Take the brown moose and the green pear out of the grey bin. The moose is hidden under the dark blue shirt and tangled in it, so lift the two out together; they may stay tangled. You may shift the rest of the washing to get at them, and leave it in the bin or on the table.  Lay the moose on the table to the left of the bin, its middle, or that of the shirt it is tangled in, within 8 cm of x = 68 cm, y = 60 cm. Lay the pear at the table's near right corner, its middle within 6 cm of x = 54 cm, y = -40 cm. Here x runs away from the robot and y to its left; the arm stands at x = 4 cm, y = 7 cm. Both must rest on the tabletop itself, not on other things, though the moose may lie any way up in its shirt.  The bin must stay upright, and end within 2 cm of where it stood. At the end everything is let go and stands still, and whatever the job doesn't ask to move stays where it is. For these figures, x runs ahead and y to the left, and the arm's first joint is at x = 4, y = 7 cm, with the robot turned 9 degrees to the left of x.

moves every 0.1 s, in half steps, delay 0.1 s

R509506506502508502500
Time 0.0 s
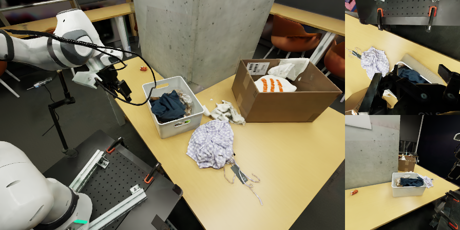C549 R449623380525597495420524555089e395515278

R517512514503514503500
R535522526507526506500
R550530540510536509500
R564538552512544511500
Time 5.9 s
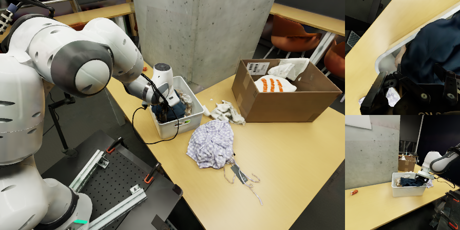C549 R492680408501599510516490598071e447539325

R501514488496502499460
R501514488496502499460
R501514488496502499460
R501514488496502499460
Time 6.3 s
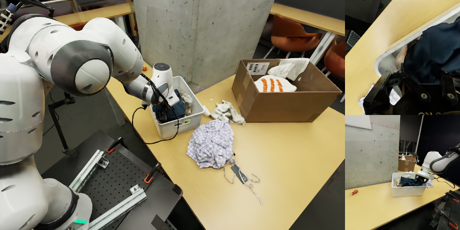C549 R492680408501599510516490598063e446539325

R497492487
R492472488
R487448495
R484422500
R481404512
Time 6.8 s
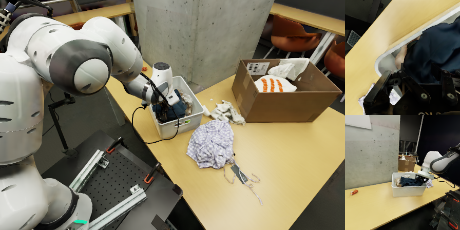C549 R492679408501600510516490598060e446539325

R481392520498504502460
R485392529498504502460
R484396542498504502460
R483400549500504502460
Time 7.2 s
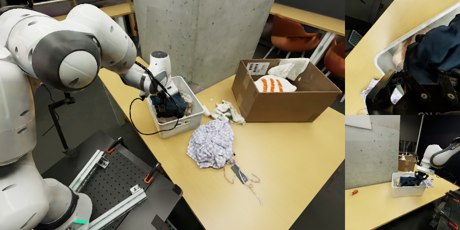C549 R491669411503600509515491598052e442535323

R482404553
R481400557
R482394560
R483376566499504506490
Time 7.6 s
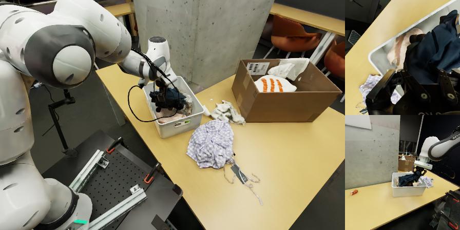C549 R491656420504600509515491598052e439533323

R484360568499504506490
R483344564499504506490
R482336560501502506490
R479330547501502506490
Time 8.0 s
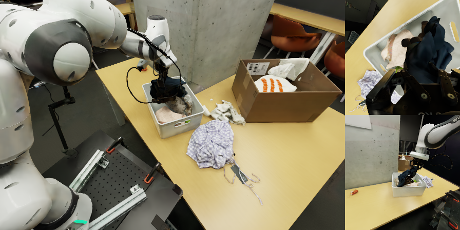C549 R491642429504600508516491598052e438533324

R477328536501502506490
R477332528499502506490
R476336523499502506490
R475364519501502506490
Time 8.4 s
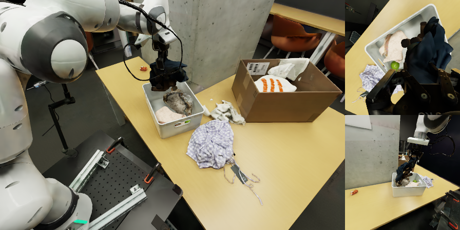C549 R491620437504600509516491598052e436533325

R477388513501502506490
R478428507500502508490
R479456501498502508490
R480474499500500508490
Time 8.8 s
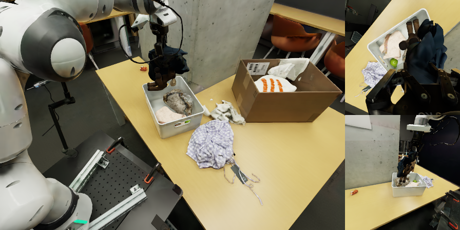C549 R490603439505600509516491598052e435533325

R479482501500500508490
R479482501500500508490
R479480501501500506490
R484480500
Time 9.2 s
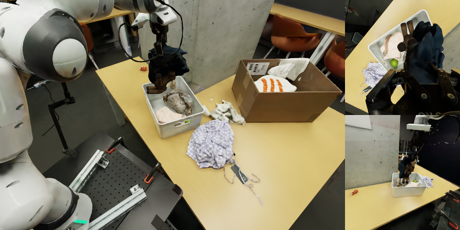C549 R489603440503600508517491598052e435533326

R488484499
R495490497
R499496494
R501500494
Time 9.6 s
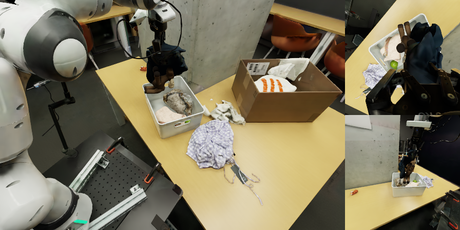C549 R488600440502600509517491598052e435533326

R501500494
R499500494
R499500496
R499500496
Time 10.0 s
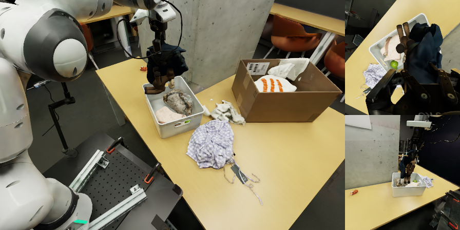C549 R488600440502600509517491598051e435533326

R497500495
R497500495
R497502495
R499500496
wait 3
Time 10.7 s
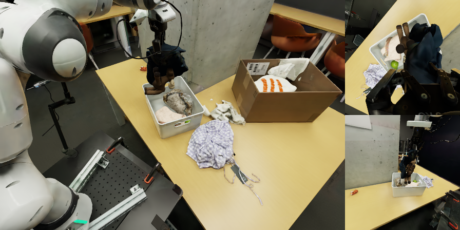C549 R488600440502600508517492598051e435533325

hold
hold
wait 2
R482502516502504502490
R462502530503506505490
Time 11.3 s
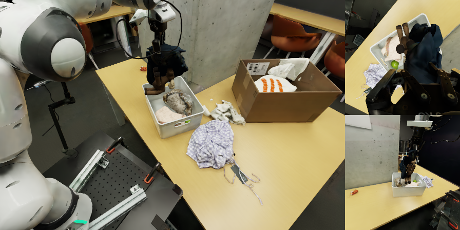C549 R487600439502600508517492598051e434532325

R440504546506510508490
R425506559506512508490
R421508566506512508490
R422510571508512508490
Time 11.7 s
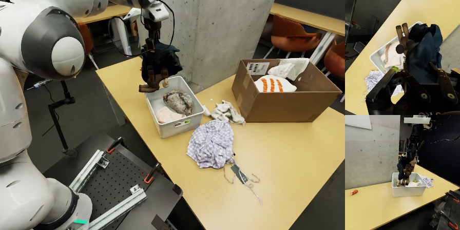C549 R478600443498600510522491597051e433532326

R425510575510514509490
R429512578510514509490
R450510565509512506490
R450510567509512506490
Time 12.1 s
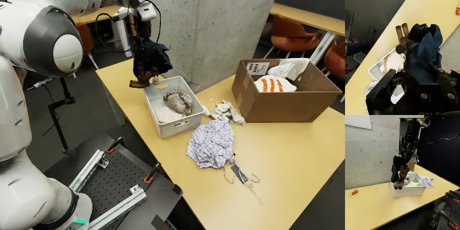C549 R467600450495599513528489595051e431533328

R447508572508512508490
R437508580510512509490
R449506572509510506490
R446512574508510508490
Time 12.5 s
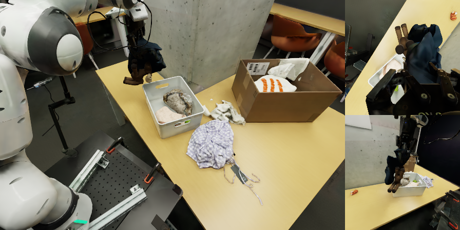C549 R458601456492598516534488593051e429534330

R443514577508512508490
R438518584510514510490
R450516575508512508490
R454530576509510506490
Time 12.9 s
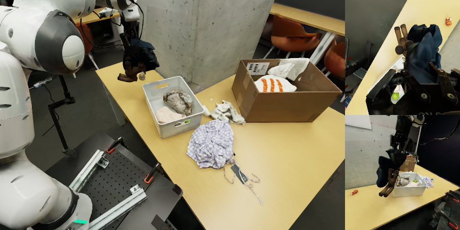C549 R448602463490598519539487591051e427536333

R456542578511510505490
R453552582511510505490
R457568580510508502490
R462578577508504500490
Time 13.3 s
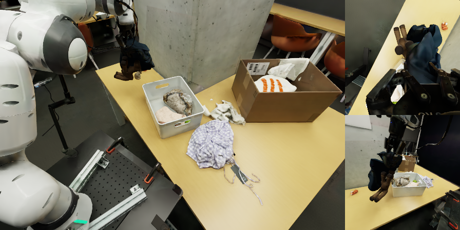C549 R441606470488597522544485588051e426539337

R480560563507502497490
R491566559507502495490
R499572559508502494490
R500582562508502492490
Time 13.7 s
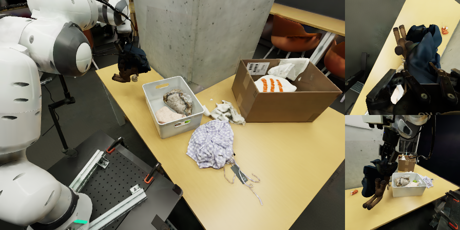C549 R434617477486596525546484587051e425544342

R500594564509502490490
R498600563507502487490
R498600565507502487490
R496598565507502487490
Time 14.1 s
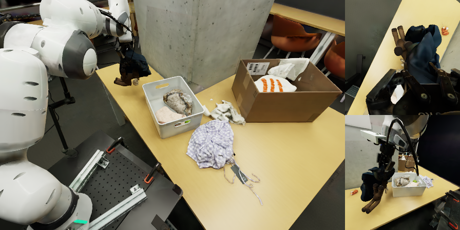C549 R432629482488595528546481587051e425550346

R498596565509502488490
R498596565509502488490
R498598565509500488490
R491598555507500487490
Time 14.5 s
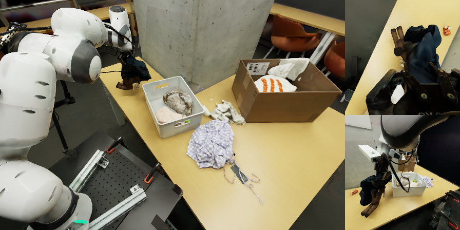C549 R430643488490595530547478586051e424557351

R487596546507500489490
R477576511502500492490
R470556481499498496490
R464538449495498497490
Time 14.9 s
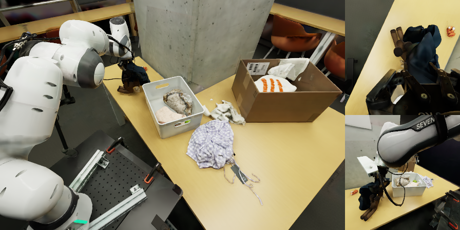C549 R427654491490594532547476585051e423563355

R460534421490498498490
R457530402487496501490
R455528391487496503490
R455540391489496504490
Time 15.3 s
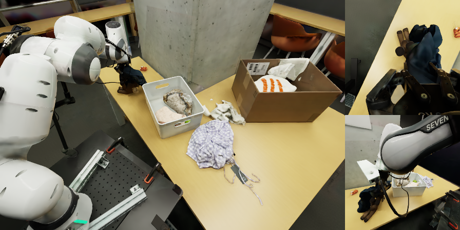C549 R422657484489595529547479586051e422558352

R456554396489498504490
R460576413493498503490
R467594429
R475606449494498499490
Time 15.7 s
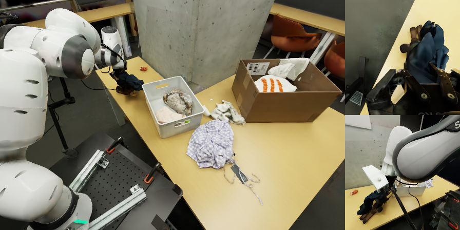C549 R417661472488596525546483587051e422551348

R482614463493498496490
R489586485
R497570503498500491490
R501558513498500489490
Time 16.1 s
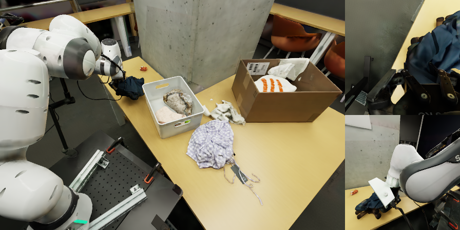C549 R414674464486597521546487588051e422552349

R505554515499500487490
R506550520499498487490
R507548522499498487490
R509544523500498490490
